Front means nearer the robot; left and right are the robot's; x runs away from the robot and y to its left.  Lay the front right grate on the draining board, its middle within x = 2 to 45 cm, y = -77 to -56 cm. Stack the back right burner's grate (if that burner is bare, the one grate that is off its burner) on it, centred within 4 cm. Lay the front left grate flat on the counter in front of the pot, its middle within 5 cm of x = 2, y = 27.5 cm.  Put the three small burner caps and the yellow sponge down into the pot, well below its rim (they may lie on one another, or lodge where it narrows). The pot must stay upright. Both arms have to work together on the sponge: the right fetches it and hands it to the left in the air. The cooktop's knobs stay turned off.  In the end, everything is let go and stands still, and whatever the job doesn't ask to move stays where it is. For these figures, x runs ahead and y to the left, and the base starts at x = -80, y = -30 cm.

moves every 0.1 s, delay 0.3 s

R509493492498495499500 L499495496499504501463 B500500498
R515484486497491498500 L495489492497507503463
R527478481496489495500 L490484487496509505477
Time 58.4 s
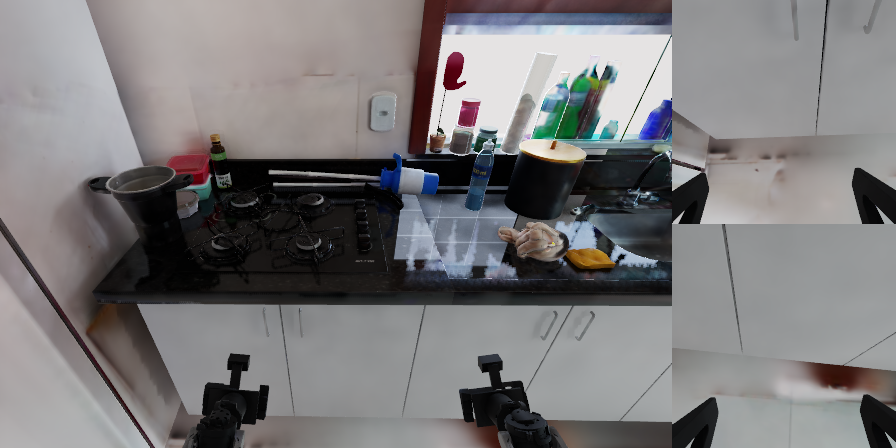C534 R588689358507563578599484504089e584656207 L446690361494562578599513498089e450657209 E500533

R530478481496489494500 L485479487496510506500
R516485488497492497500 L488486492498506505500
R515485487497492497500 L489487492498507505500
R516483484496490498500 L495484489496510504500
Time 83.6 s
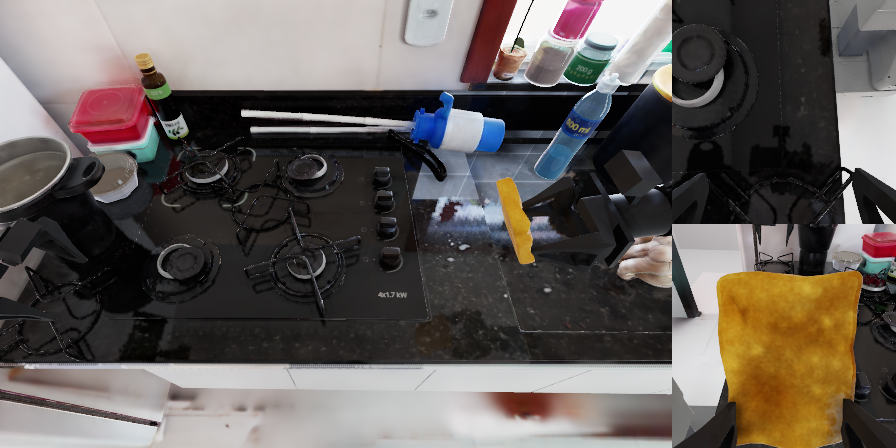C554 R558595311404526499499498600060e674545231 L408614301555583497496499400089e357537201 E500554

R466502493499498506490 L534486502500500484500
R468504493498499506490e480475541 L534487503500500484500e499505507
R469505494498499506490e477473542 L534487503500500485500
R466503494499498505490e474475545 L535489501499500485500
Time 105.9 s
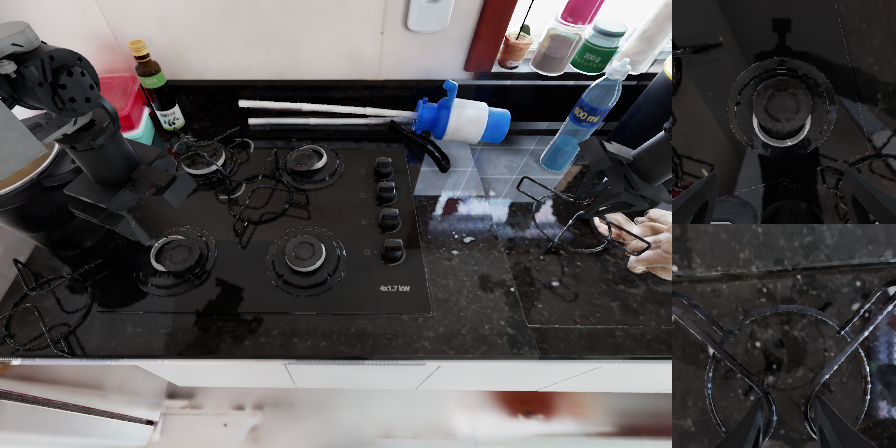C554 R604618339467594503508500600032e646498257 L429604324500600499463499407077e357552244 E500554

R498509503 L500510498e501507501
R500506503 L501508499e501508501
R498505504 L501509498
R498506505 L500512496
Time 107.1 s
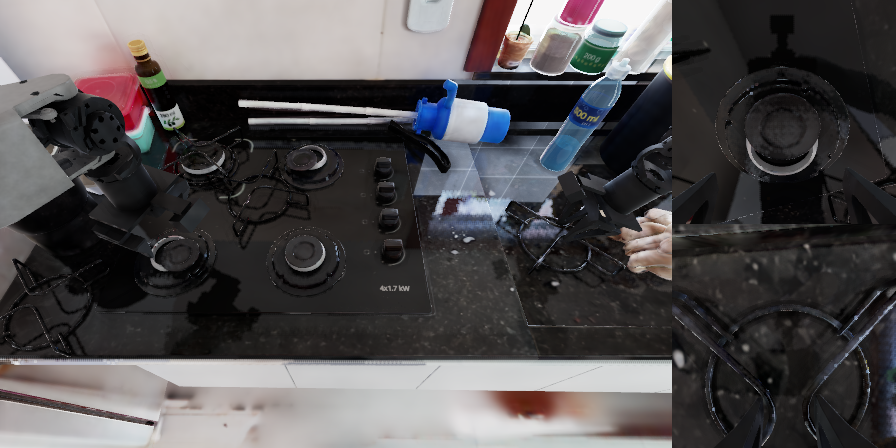C554 R604633339466594502507501600032e648507263 L429614324500600500463500407077e357556243 E500554

hold
R499499501501499500521 L501510499499500500513
R499499500500499500521 L502519498499500500513
R499499500500500500519 L502523496498500500507
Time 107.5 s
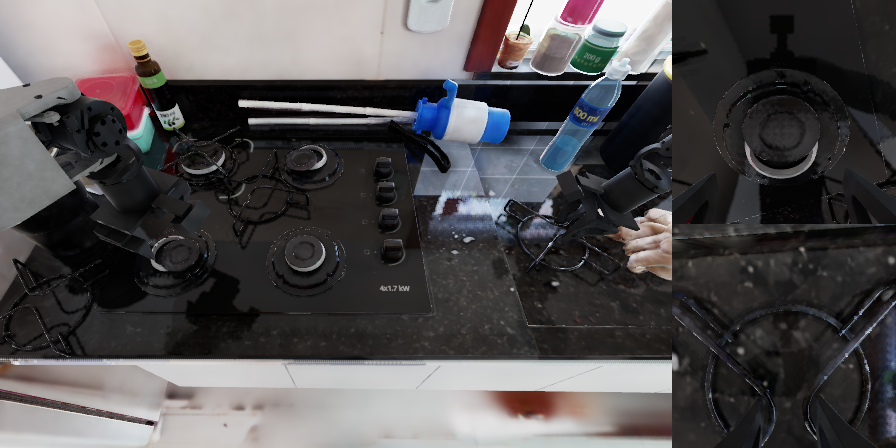C554 R604633339466594502507500600032e648507263 L429614324500600500463500407077e357557244 E500554

R499498501 L501520497
R500498501 L500515500
R500498501 L500508500
L501507499
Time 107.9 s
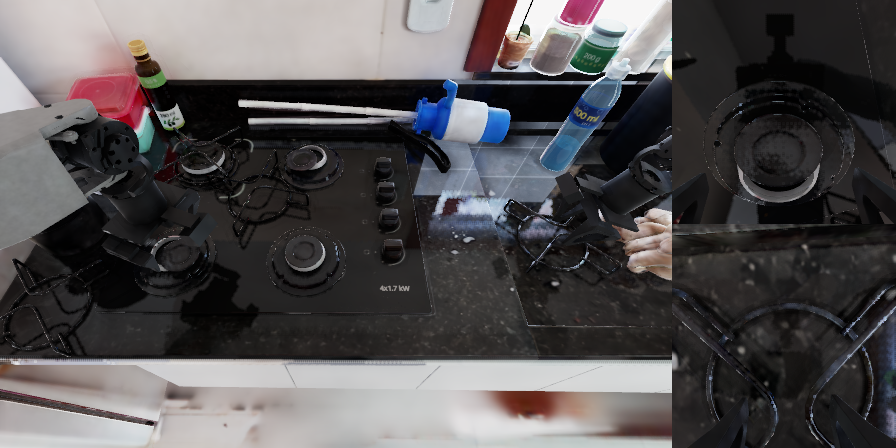C554 R604634339466594502506500600051e648507263 L430622323500600498462499407089e357558244 E500554

L501507500
L500508499e501507500
L500508499e501508500
L500510498
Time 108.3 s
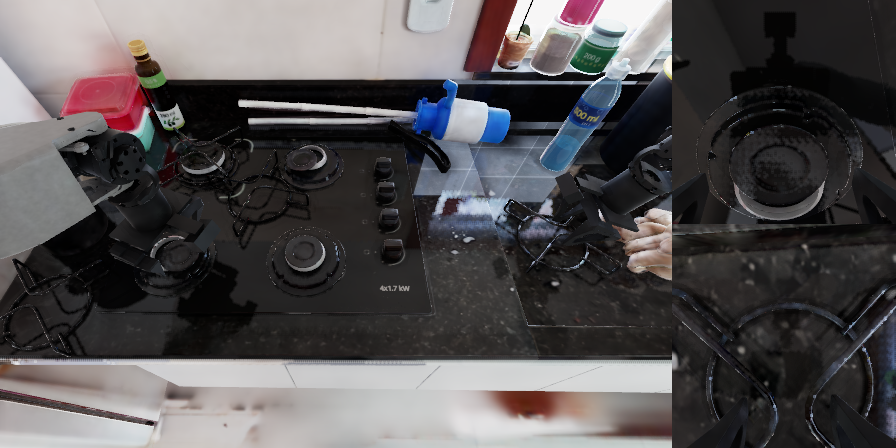C554 R604634339466594502506500600051e648507263 L430625323500600499462499407089e357559244 E500554

L500512496
Re496495502 L501507497
Re496495502
hold
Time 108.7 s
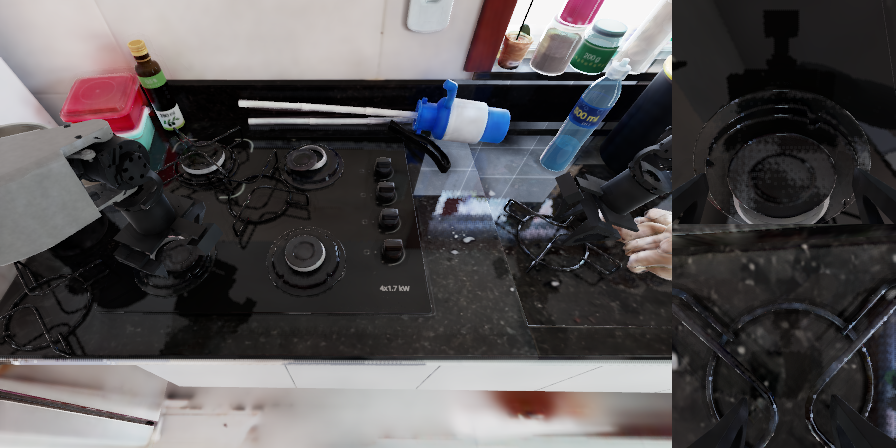C554 R604634339466594502506500600051e647507263 L430629323500600498462498407089e358561244 E500554

R499498500
hold
L500500500500500500460
L500500500500500500460
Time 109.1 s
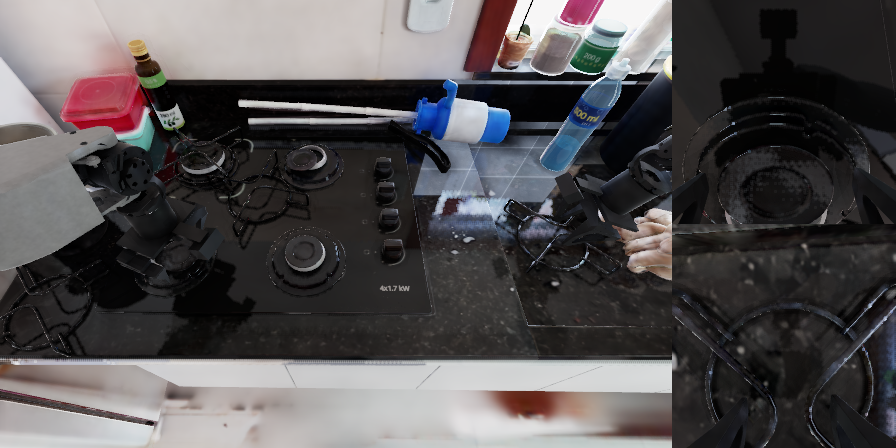C554 R604634339466594502507500600051e647507264 L430629323500600498462498407089e358562244 E500554

L500499500500500500460
L500499500500500500460
L500499500500500500460
L500499500500500500460
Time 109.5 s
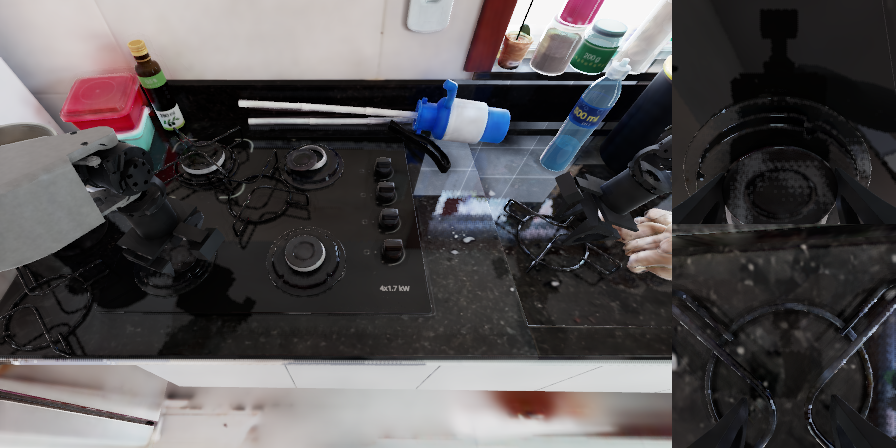C554 R604634339466594502507500600051e647506264 L430629323500600498462498407065e358562244 E500554

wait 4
R496481501 L500486500
R491463501500499500500 L499473500
R472455506501496500500 L500458502
R456456511502494501500 L500450503
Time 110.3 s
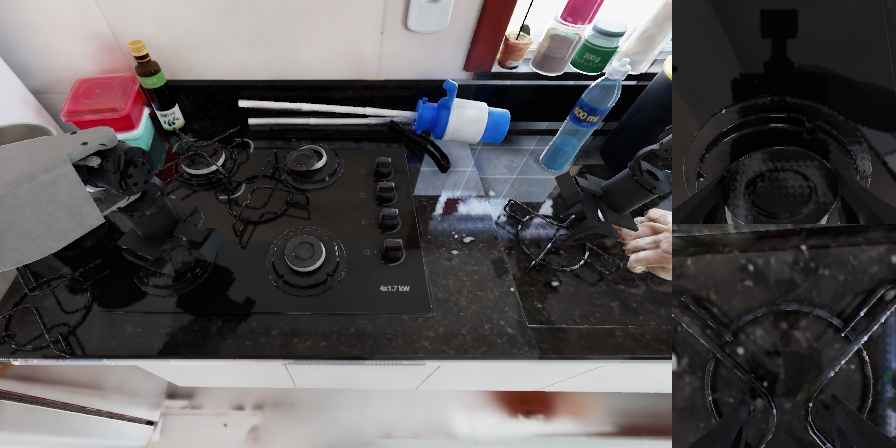C554 R605633339466594502507501600051e646504263 L430629323500600497462498407065e358561244 E500554

R451464508500493500500e486486508 L500449501
R456472504499494499500e487489509 L500451501
R466481503500495500500 L500454501
R474488500499496500500 L501457501
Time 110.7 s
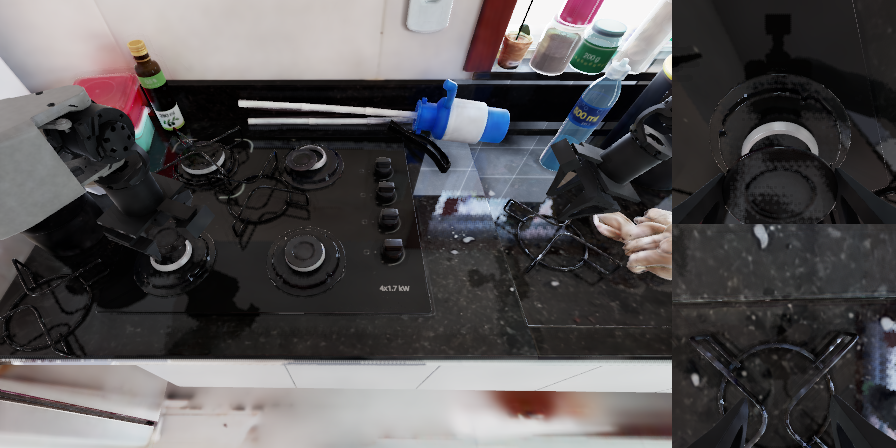C554 R590615343466594501500499600051e642498263 L429612324499600498463498407065e357558244 E500554

R481492500 L501468500
R479493501499498499500 L498468501
R475492502499497499500 L495464501
R477494501499497500500 L496468502
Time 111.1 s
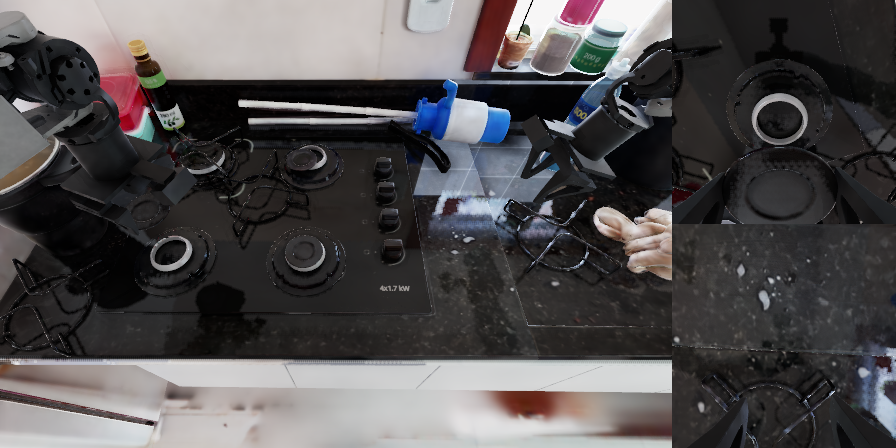C554 R578608344465594500495499600051e637494266 L429597324499600499463499407065e357554245 E500554

R477495502499497500500 L489469506
R475496503499497500500 L482471506
R480498501 L481472505e497476492
R476498503500497499500 L475467509501500498490e497477490
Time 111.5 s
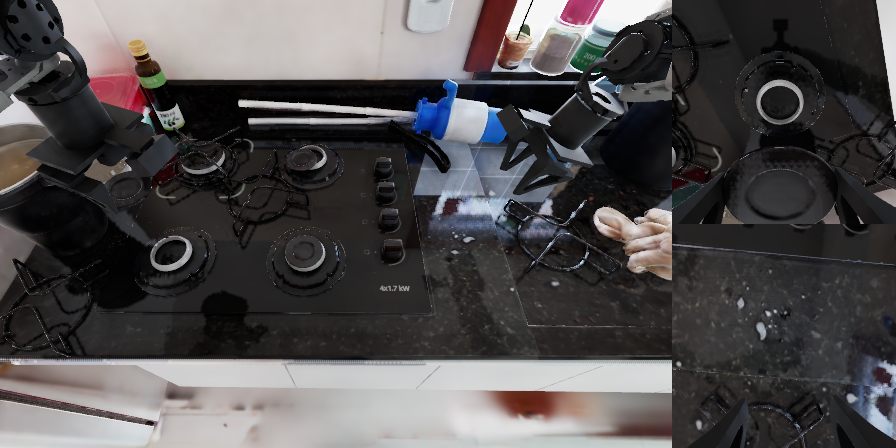C554 R568605346465594498491499600051e633492270 L428586324499600499463499407065e357551245 E500554

R471497505500497499500 L469466511e496477487
R465498506500496499500 L463471512e496481486
R464501505499496499500 L459476513501500497490e496485485
R466503505499496500500 L457479514e496490485
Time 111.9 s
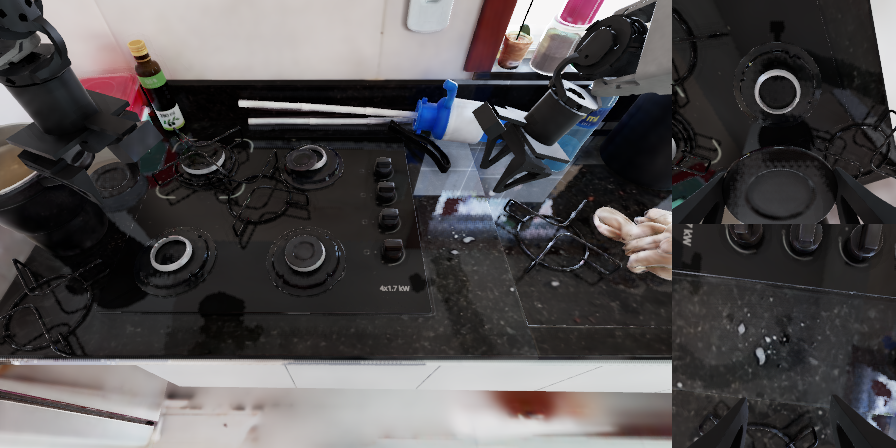C554 R558604347465594496487500599051e627492275 L424582326500600498462498408065e357547244 E500554

R466503505499496500500 L456483514501499497490e496493486
R465502505500496499500 L460487512
R465502505500496499500 L470491510
R464502505500496500500 L474494508500500498490
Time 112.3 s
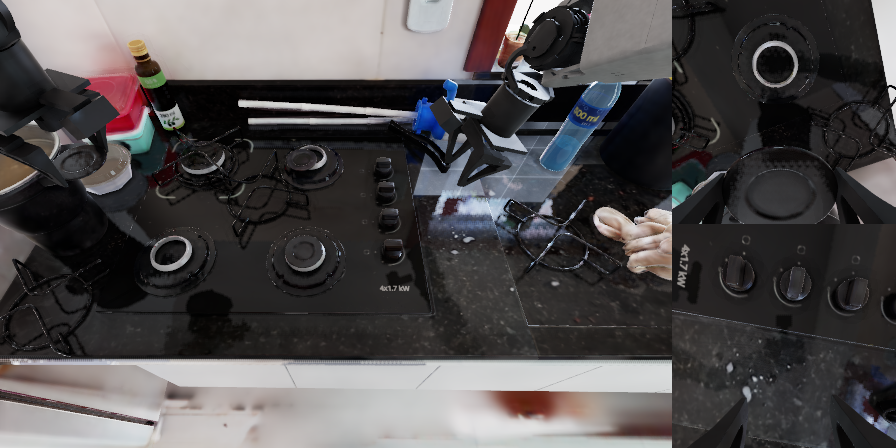C554 R544604349465594494482500598051e618491282 L411579330501600497461497408065e356544241 E500554

R465502506499497500500e465495516 L476497507
R466503506499497499500e462494515 L475496507
R464502506500495498500 L474495508501500498490
R462500505500495500500 L474494508
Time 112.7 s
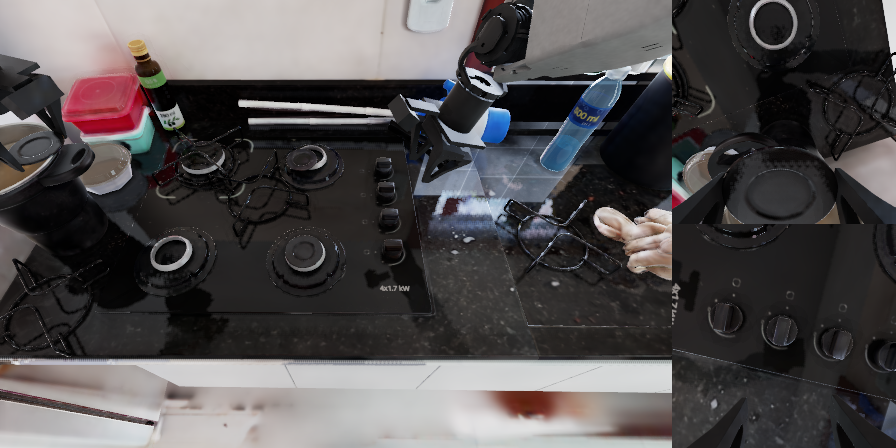C554 R529604351465593492477500597051e608492288 L399578333503600496462497408065e355544238 E500554

R464502505500496500500 L474497508500499498490
R465503505500497500500e463498511 L474498508
R465502505499496499500e459496510 L475498507499500498490
R463501504500495499500 L475499507
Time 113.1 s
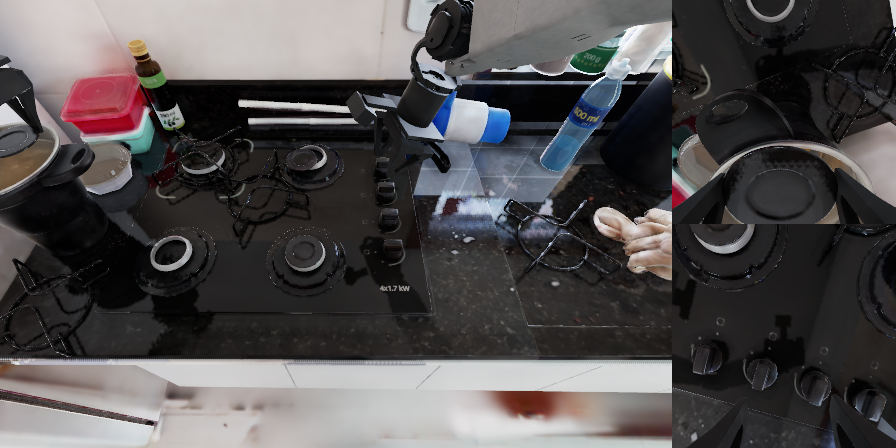C554 R515604354466594491471499596051e594491294 L388577337505600497462499407065e355543237 E500554

R461498505500495500500 L475500507
R463501504499496500500e462501507 L478506507499500498490
R465503506500497500500e459501506 L480512506
R465502505501496499500 L486519504
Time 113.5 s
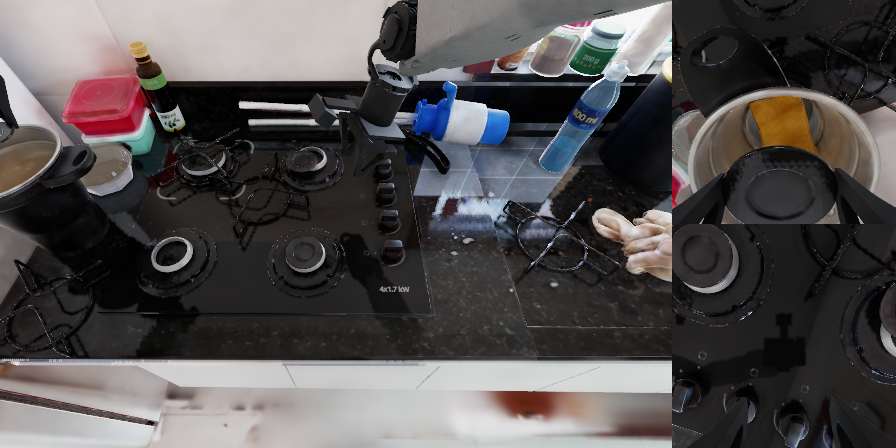C554 R500605356467594489466499594051e580492298 L377579340506600496463499407065e355544238 E500554

R460500503500495500500 L491523502
R463501504499496500500 L496525500e499513499
R464503505499496499500 L499527499e499515498
R464503504500496499500e467512505 L500531499e499515497
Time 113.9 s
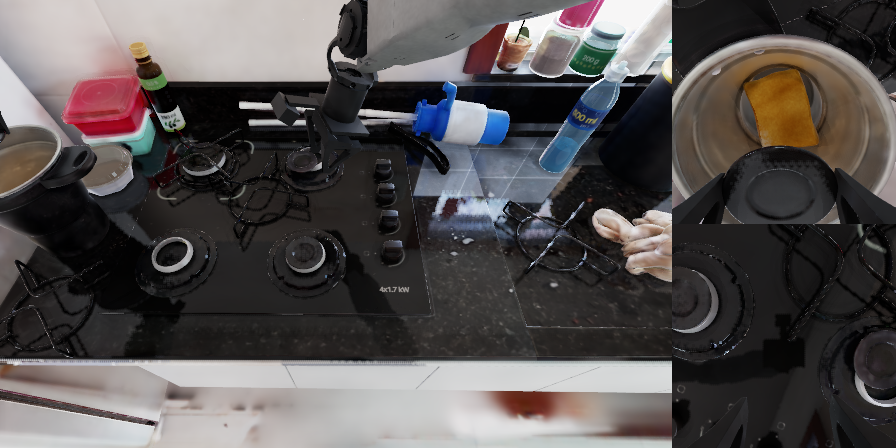C554 R486606359467594487462499592051e567495301 L371586343508600496463499407065e355546238 E500554

R463502504500496500500e468512504 L499540497e499515496
R476501501 L499534496e499513497
R480501503500498500500 L499532495e499512497
R481502503500498500500 L499526497
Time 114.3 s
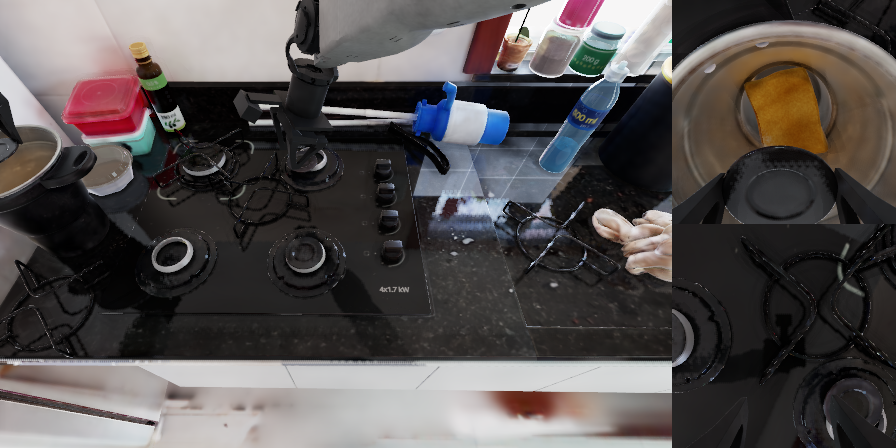C554 R473607361469594485457500590051e557499303 L371592344508600497463500407065e355549238 E500554

R480503504 L500522497
R486503501 L500513497
R488504499499498500500 L500507499
R491505500 L499504501
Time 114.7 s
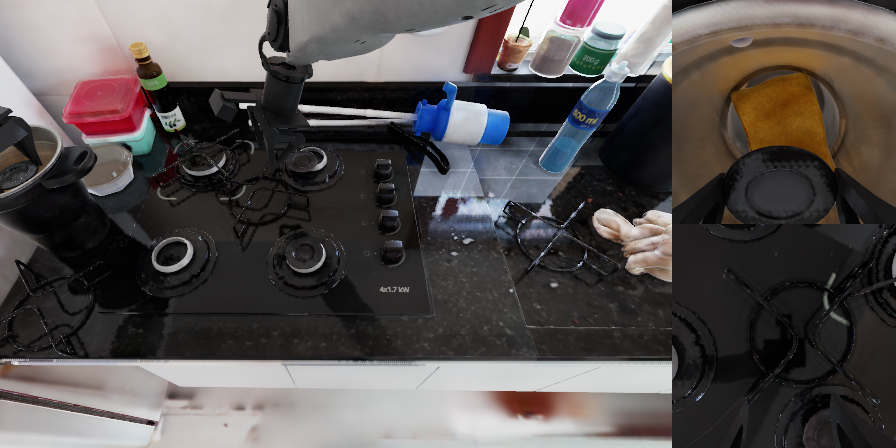C554 R465607363469594485455499589051e550503304 L371603343508600495463499407065e355552238 E500554

R492506501 L499505500
R493506500 L500506499e500506499
R493505500 L500505499e500506499
R492504500500499500500 L500508498
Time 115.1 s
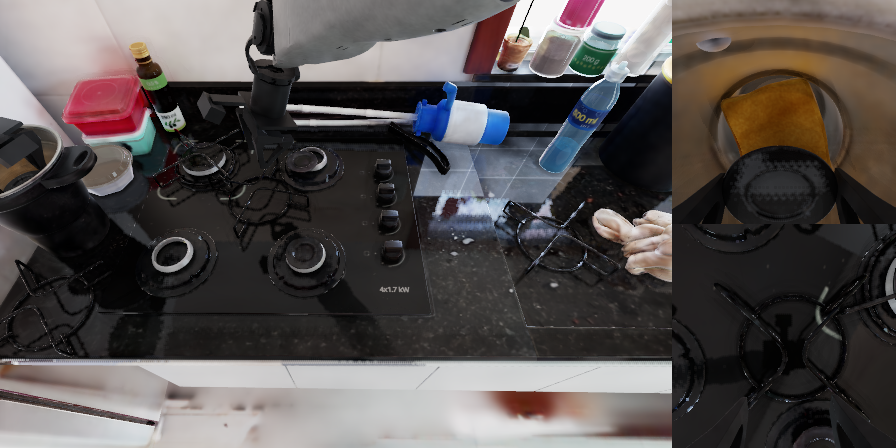C554 R461609363469594484454500589051e546506305 L371606343508600495463499407065e355553238 E500554

R493505501 L499512496
R495504500 L499508497
R497502499
L499497501
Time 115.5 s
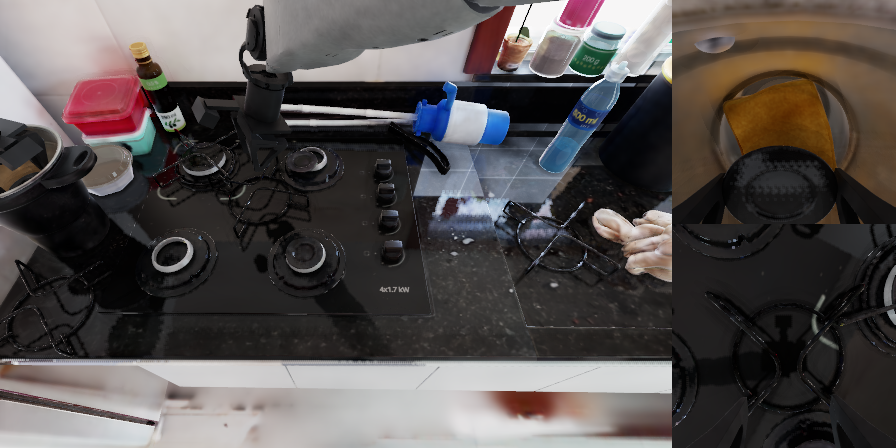C554 R459611363469594484453499588051e543507304 L371609343508600495463498407065e355555238 E500554

L499496501
L500496501
L500496501
L500496501
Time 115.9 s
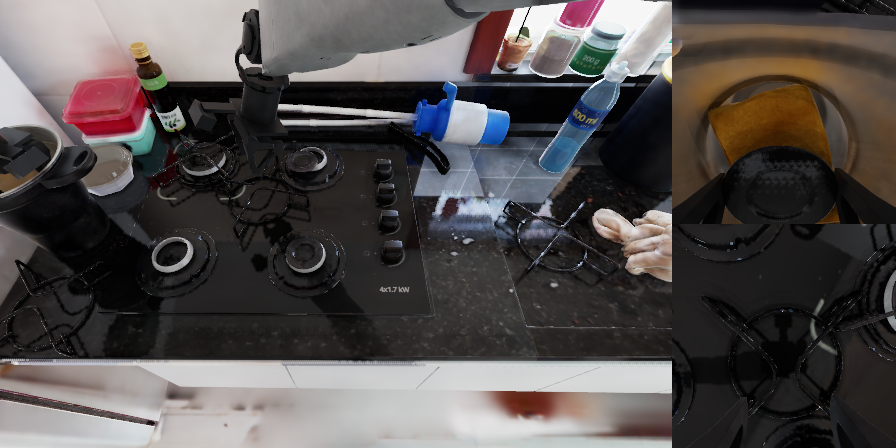C554 R458612363469594484453499588051e541507304 L371611342508599494463498407065e355555237 E500554

L500497500
L500497500
L499498500
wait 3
R499509499 L500499500500500500514
R499520499 L500499500500500500510
R498526497 L500499500500500500508
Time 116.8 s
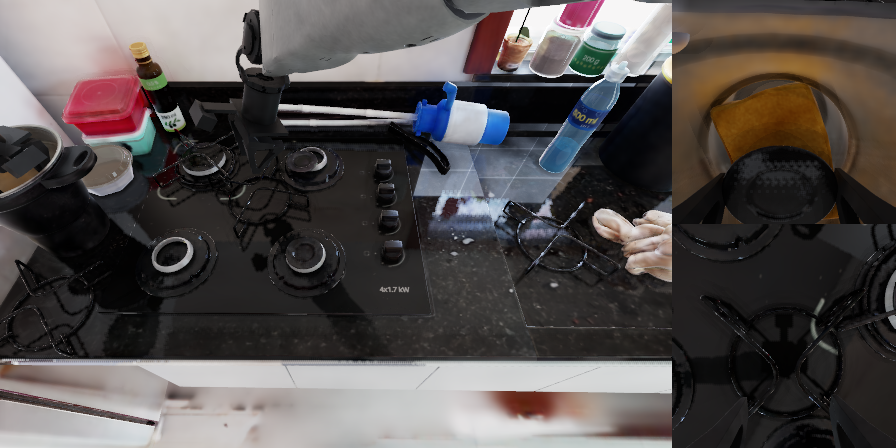C554 R458612363469594484453500588051e540508304 L371610342508600495463498407065e355555237 E500554

R494522494499498499500
R494519495
R499514500 L500505500
R500512501 L501504498
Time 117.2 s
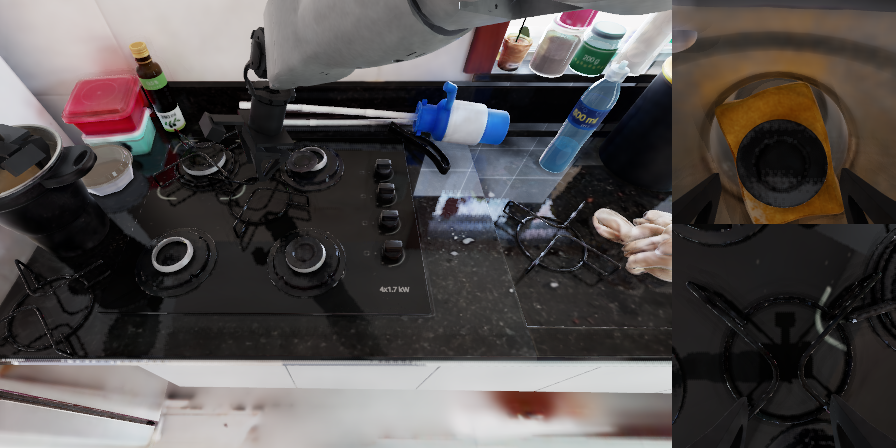C554 R458619362469594483453501588051e536510303 L370608343508600495463499407073e355556237 E500554

R499510500
R499510501
R500510500 L500497501
R500509500 L500497501
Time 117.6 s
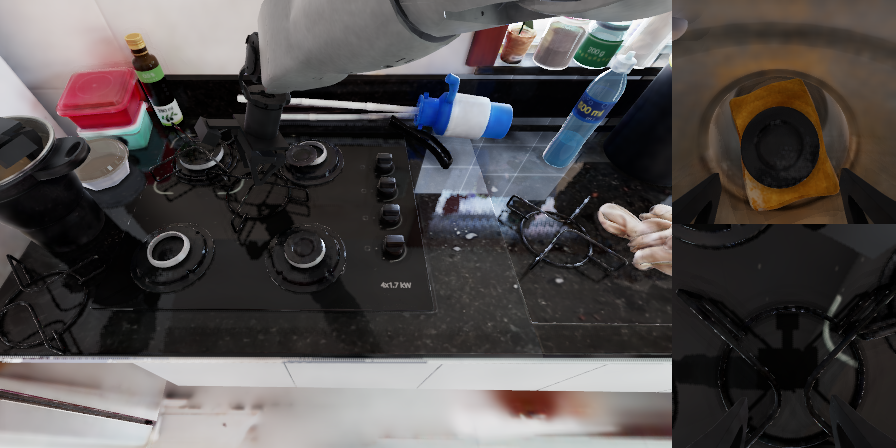C554 R462617366470594482452501588051e539507306 L375603346508600495463498407073e360552241 E500554

R500509500
R500509500
R499507500
R500504500
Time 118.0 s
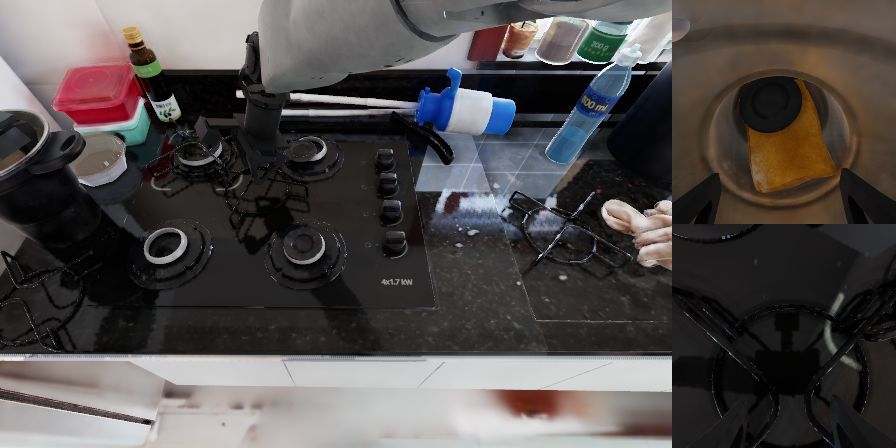C554 R460617364470594483452501588051e538507305 L373600343508600495463498407073e359552238 E500554

hold
hold
hold
hold
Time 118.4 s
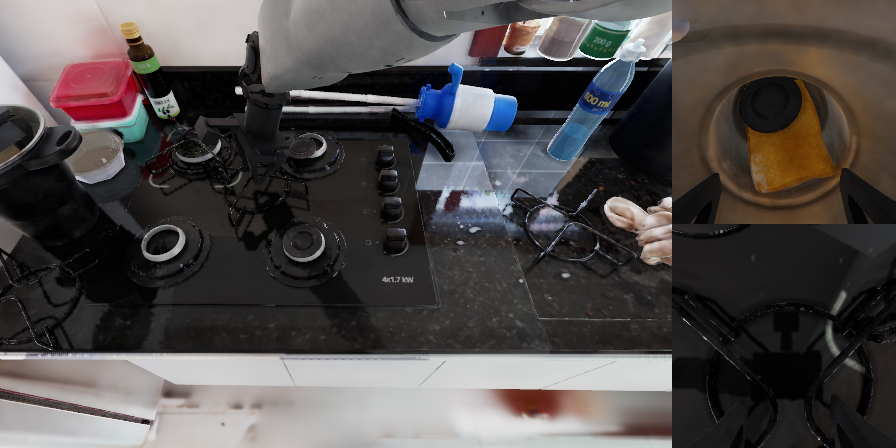C555 R459618362470594483453501588051e536508303 L372599343508600495462499407073e356552238 E500554

R500501500500500500460
R500501500500500500460
R500501500500500500464
R500501500500500500469
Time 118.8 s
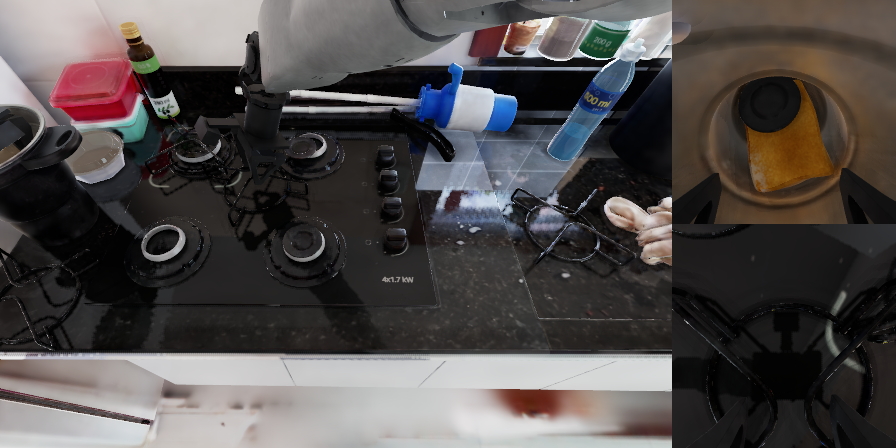C555 R459618362469594483453501588037e536508303 L372599343508600495462499407073e356552238 E500554

R500502500500500500469
R500502500500500500469
hold
hold
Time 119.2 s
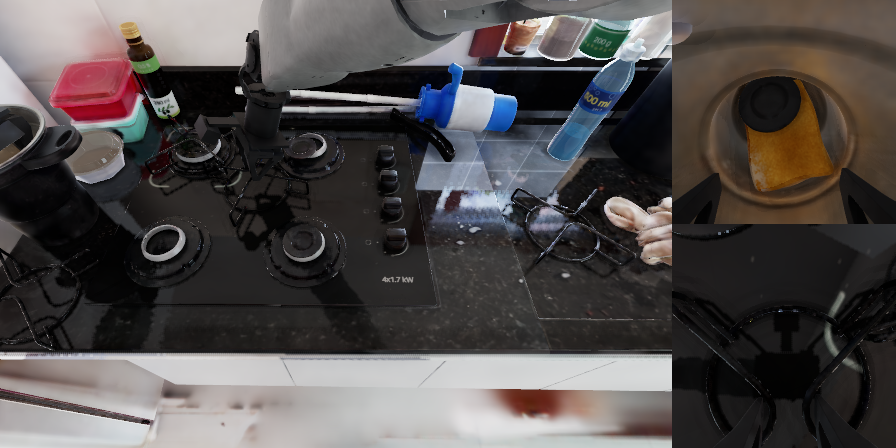C555 R459617363469594483453501588032e536508302 L372599343508600495462499407073e356552238 E500554

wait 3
R502498497 L500488500
R504495495 L500474500
R506494493e516494502 L500464502
R507494494e520495504 L501462503
R507495497 L501472502
R508481499 L502463501e501467501
R504464499 L503445501e500455500
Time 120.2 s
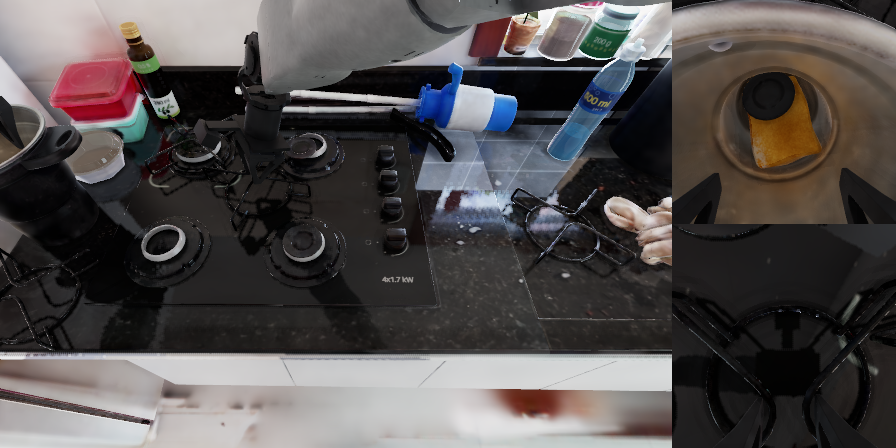C555 R460616359470594482451501587032e538505302 L372587342508600496462499408073e356550238 E500554

R508453499e518461499 L513437501e501449500
R513449500501502501490e525457500 L523436500e501449500
R527466500501504501490 L532451498e501463501
R537484500501505500490 L537468495501501501500e501478501
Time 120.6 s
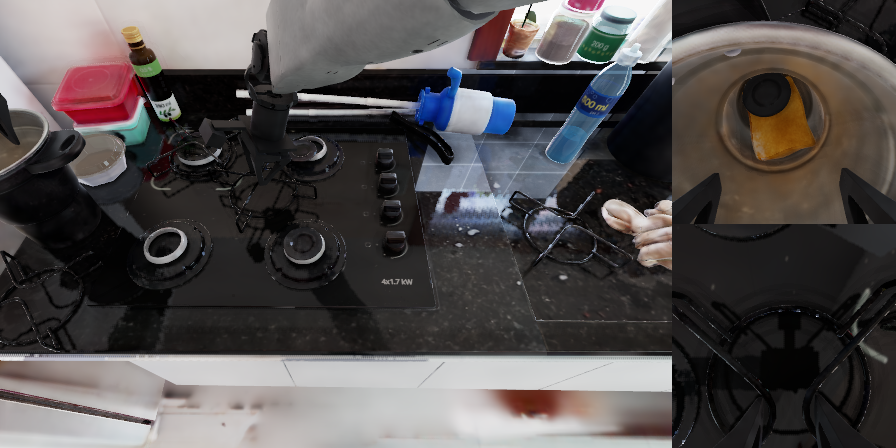C554 R464609359471594482451502587032e546499304 L374581342508599494463497407073e359544239 E500554

R538495496499504500490 L541482495
R536499494499504500490 L536491496502503501500
R535498495500504500490 L530498497
R535495496500504500490e531488496 L527500497e501506505
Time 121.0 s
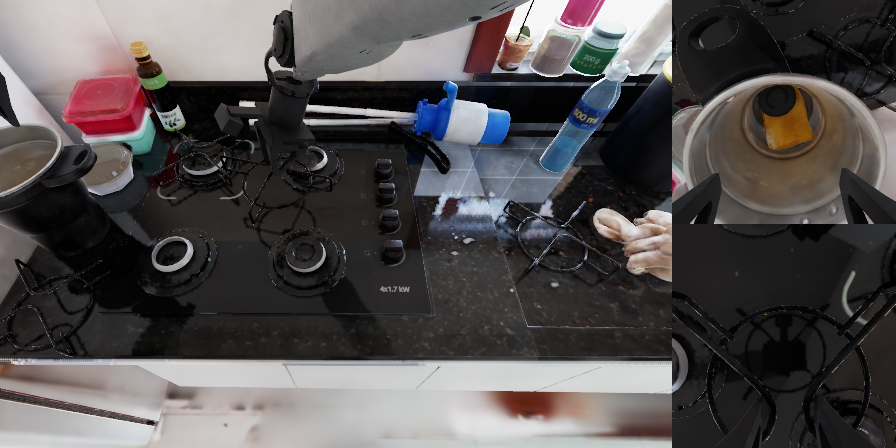C554 R473610357469594485457500590032e552497301 L383578340508600495463498407073e355544239 E500554

R534493497500504501490e532489495 L527501497e502508507
R535494498501504501490 L530505495499501501500e502509508
R536495498501504500490 L533512493498501502500
R534496495500504500490 L534514492498502502500
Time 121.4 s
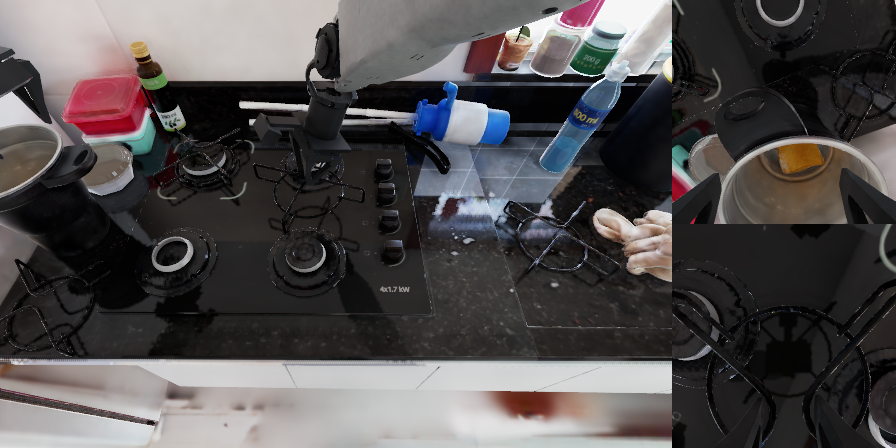C554 R487612354468594485461501592032e562493300 L393575340508600498461502408073e356544240 E500554

R533496496500504501490 L529509495
R534495496500503501490 L527504497e503506509
R534495496500504501490 L527505498e503507510
R535496496501504500490e516486488 L529511496500501501500
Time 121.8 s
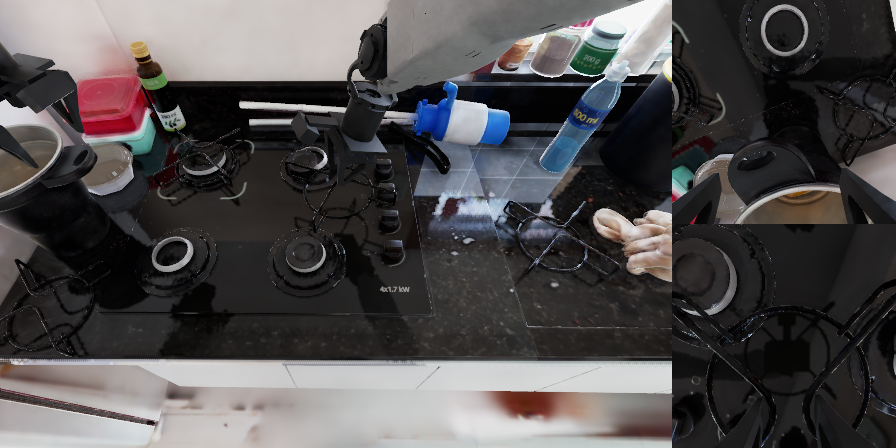C554 R501612353468594488467501594032e572490297 L406580336507600496460499408073e357545243 E500554

R534496496501504500490e515486488 L530517494498502502500
R533495496500504500490 L530514494499502502500
R529494495500503502490 L527509498
R533495496501503501490 L526508498501502501500
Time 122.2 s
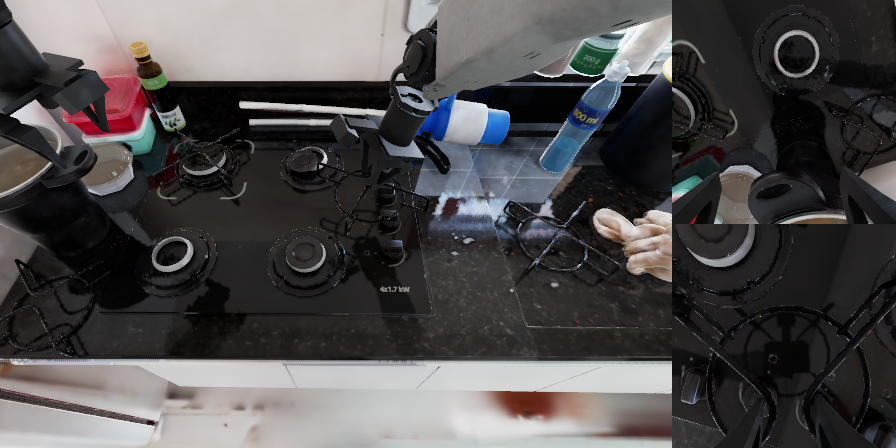C554 R517613351469594490473501596032e581486294 L416582335506600496460499409074e358546246 E500554

R536497496501504500490 L525511497
R533496496500504501490 L527512496
R531496496500504501490 L526513496
R533496496500504501490 L525513497500501501500
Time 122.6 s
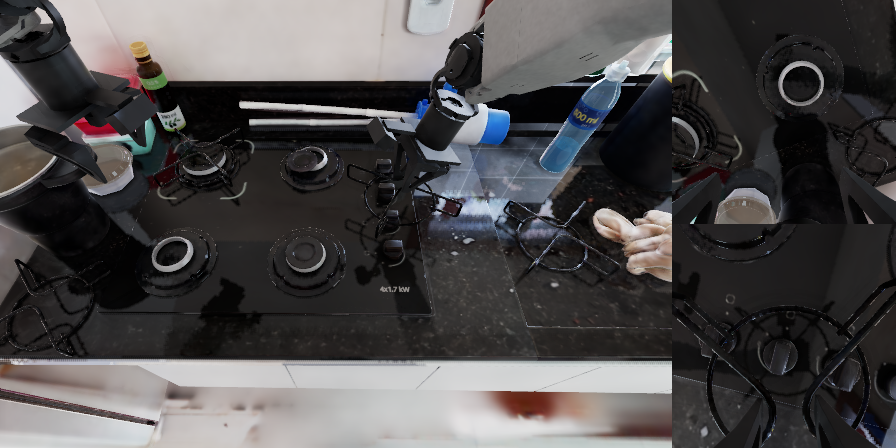C554 R531612349468594492477501597032e589483290 L427584334505600497459500409074e359546250 E500554

R534496496500504501490 L525513497500502502500
R533496496501504501490 L526513497e507506515
R532496496501503501490 L527513496e507507516
R532496495500503501490 L526516495
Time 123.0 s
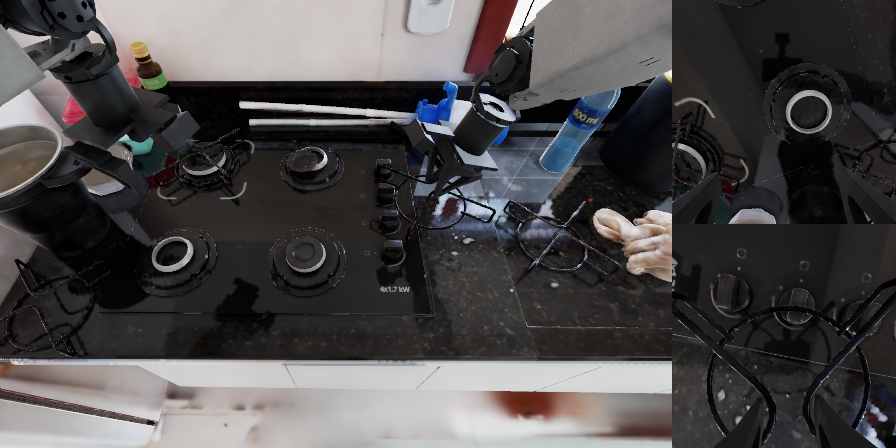C554 R544612347467594493483501599032e597482286 L437589333504600497458499409074e361547255 E500554

R533496496500504501490 L525517495500502501500
R533496496501504500490e529501485 L526514497
R533496496501504500490e531503484 L526513496
R533497495500504501490 L526513496
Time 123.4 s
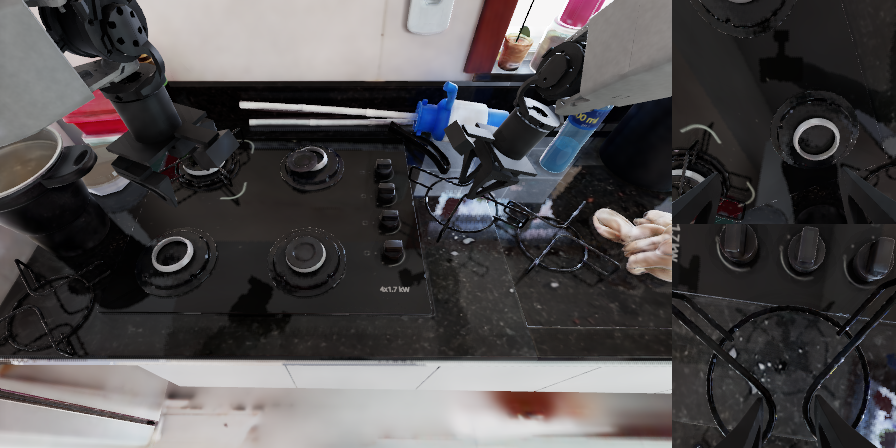C554 R558613346466594495488501599032e606481281 L447594331503600498457499410074e364548261 E500554

R534497496500504501490 L525513496500502502500
R532497496500504501490 L526513497
R531496496501504501490 L527513497
R532496496501503501490e526504482 L527513496
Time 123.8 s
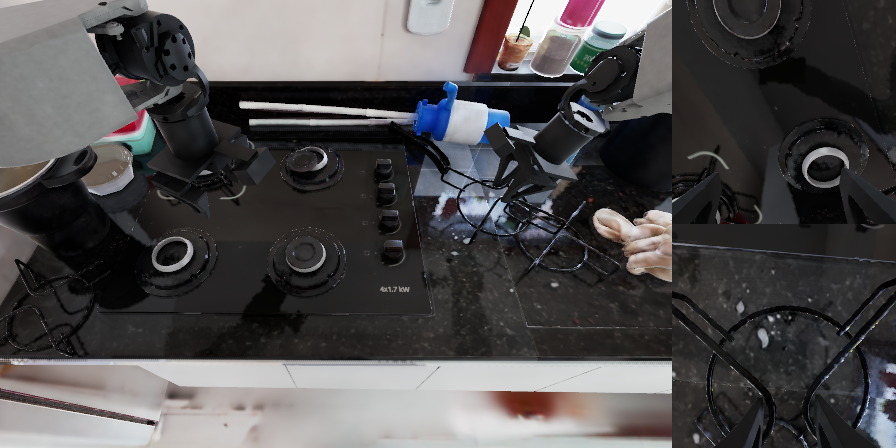C554 R573613344467594498494501600032e616482275 L457599329502600498456499410074e368549267 E500554

R532496496500503501490e527506481 L526514496501502501500
R533497496500504501490 L526514496
R535499497500505500490 L526514495
R533497498501504500490 L526514496
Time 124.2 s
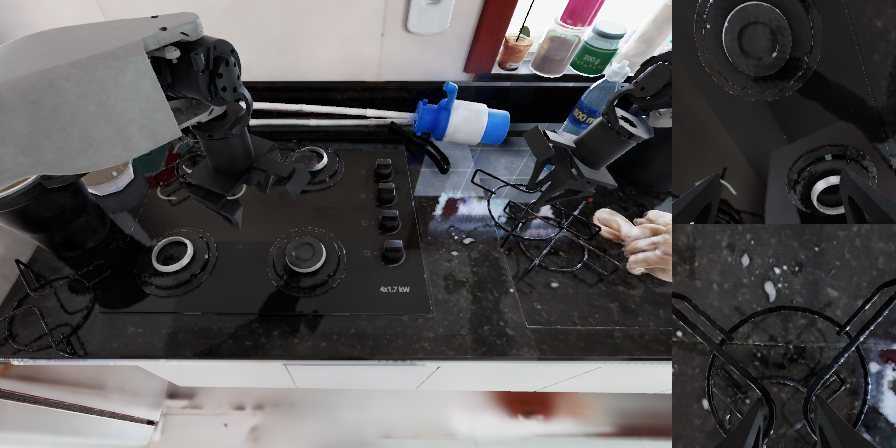C554 R585613341466594499498501600032e623483269 L467603328502600498456499410074e373550274 E500554

R518496501e515504488 L515509498
R513501501501501501490e514508492 L513509498500502501500
R514508500501502501490 L513510499
R516510499 L514511498
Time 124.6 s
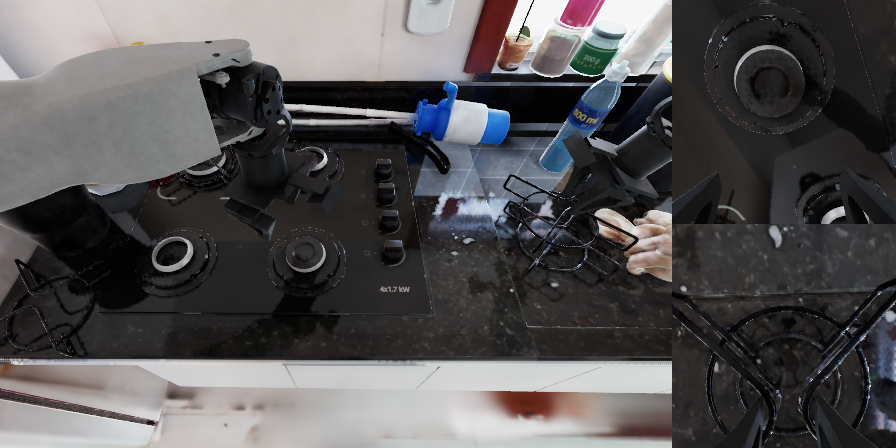C554 R599614339467594500503501600032e630485265 L477608326501600498454499411074e378552280 E500554

R510506500 L509508498
R504507501 L505507499
R501508502 L504508501
R501508502501501501490 L503509500
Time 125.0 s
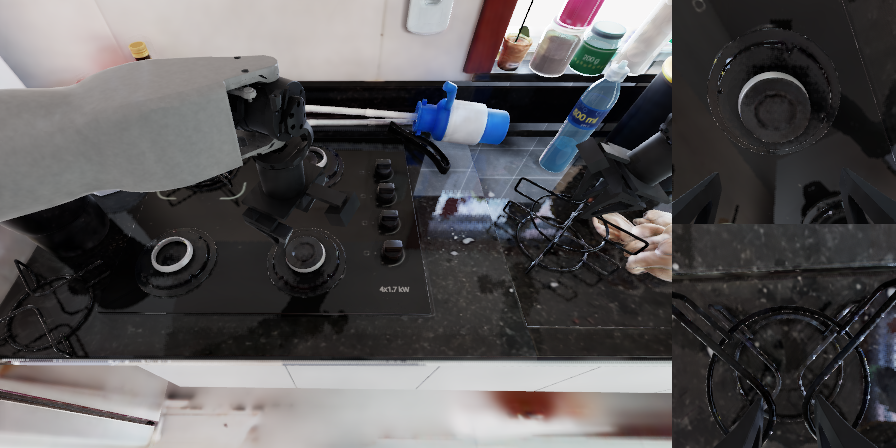C554 R604618338467594501505501600032e634487263 L481611325501600498453499412074e381553283 E500554

R500506501 L503508499e503509502
R500506500 L503507500e503509502
R500506501 L503507499
R501505502 L503507499
